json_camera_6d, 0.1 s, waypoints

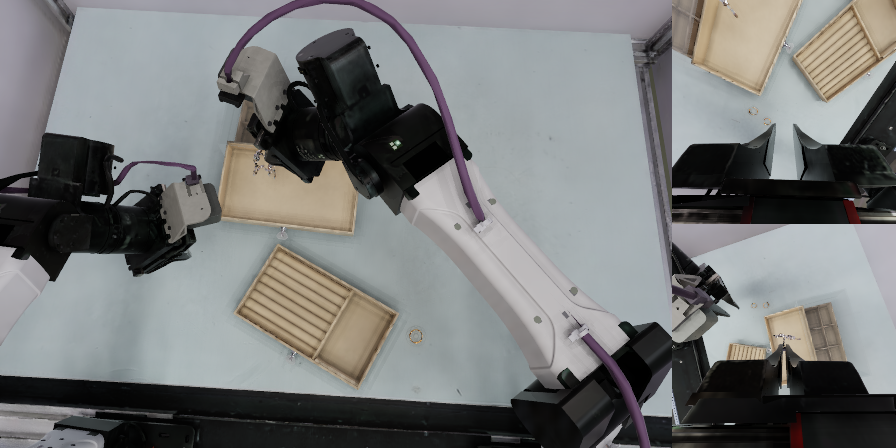R -84 -90 583, -76 -9 64, 35 -89 29, 4. L -217 28 645, 52 5 85, 35 89 -27, 26. Camera 753, 0 -28 -96
{"right": {"position": [-0.084, -0.090, 0.583], "rotation": [-0.546, -0.448, -0.708, 0.352, -0.890, 0.291], "gripper": 0.004}, "left": {"position": [-0.217, 0.028, 0.645], "rotation": [0.778, -0.444, -0.445, 0.355, 0.894, -0.272], "gripper": 0.026}}

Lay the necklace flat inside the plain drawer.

{"right": {"position": [-0.106, -0.103, 0.587], "rotation": [-0.527, -0.445, -0.724, 0.370, -0.887, 0.275], "gripper": 0.002}, "left": {"position": [-0.217, 0.028, 0.645], "rotation": [0.775, -0.445, -0.448, 0.355, 0.894, -0.274], "gripper": 0.026}}
